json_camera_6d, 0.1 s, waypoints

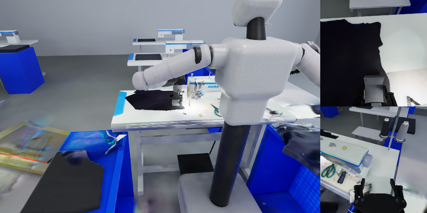R 804 -205 1131, -36 14 92, 90 -20 39, 70. L 113 -33 1342, -1 59 81, 100 -1 2, 52. Camera 645, 0 -87 -48
{"right": {"position": [0.804, -0.205, 1.131], "rotation": [-0.235, -0.970, 0.056, 0.902, -0.196, 0.386], "gripper": 0.070}, "left": {"position": [0.113, -0.033, 1.342], "rotation": [-0.021, -0.808, 0.588, 1.000, -0.014, 0.017], "gripper": 0.052}}

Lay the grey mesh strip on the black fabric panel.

{"right": {"position": [0.804, -0.205, 1.131], "rotation": [-0.235, -0.970, 0.056, 0.902, -0.196, 0.386], "gripper": 0.070}, "left": {"position": [0.112, -0.030, 1.342], "rotation": [-0.021, -0.808, 0.589, 1.000, -0.011, 0.020], "gripper": 0.065}}
